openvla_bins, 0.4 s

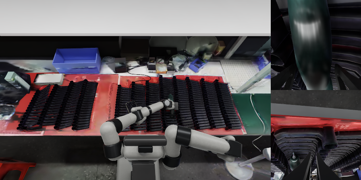R 289 350 1183, -14 4 99, -99 8 -14, 8. L 336 158 1347, 23 23 95, -97 1 24, 61. Camera 1289, 1 -50 -86

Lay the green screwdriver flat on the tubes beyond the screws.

128 128 128 128 128 128 21 119 122 91 129 128 129 176
